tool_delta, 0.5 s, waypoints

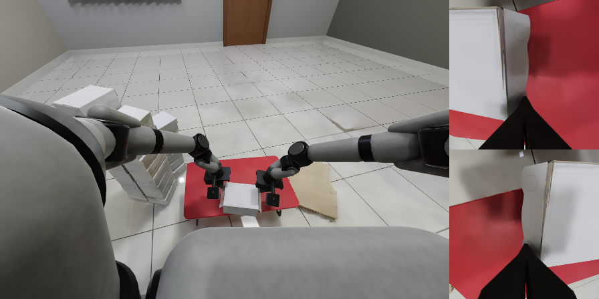R 159 597 346, -19 98 2, -98 -19 10, 0. L -11 600 369, 20 98 -3, -97 20 10, 0. Base. Camera 660, 0 71 70, 100 0 0

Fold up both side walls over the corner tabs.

R501508505500500500501 L500492505500500500500 B500500500
